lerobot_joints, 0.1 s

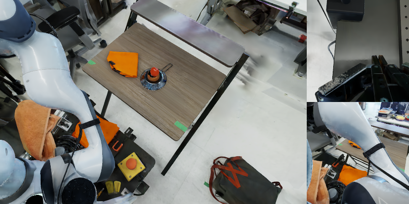R joints 45 72 -59 -171 88 125 -118, -31 -210 93, -48 6 -87, -8 99 11, 6. Camera 224 -349 850, 35 29 -89, 65 -76 1
{"j1.pos": 45.5, "j2.pos": 71.5, "j3.pos": -59.4, "j4.pos": -171.0, "j5.pos": 87.8, "j6.pos": 124.8, "j7.pos": -117.7, "grip.pos": 7}

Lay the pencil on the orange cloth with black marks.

{"j1.pos": 59.4, "j2.pos": 67.6, "j3.pos": -68.9, "j4.pos": -173.0, "j5.pos": 77.6, "j6.pos": 121.3, "j7.pos": -112.2, "grip.pos": 0}
